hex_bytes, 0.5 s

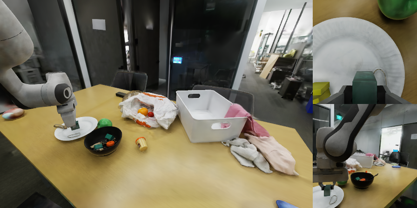R -461 411 575, 1 100 -1, 49 -1 -87, 27. Camera 477, 0 45 89, 100 0 0

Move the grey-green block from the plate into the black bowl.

A07B026B9800800800B71
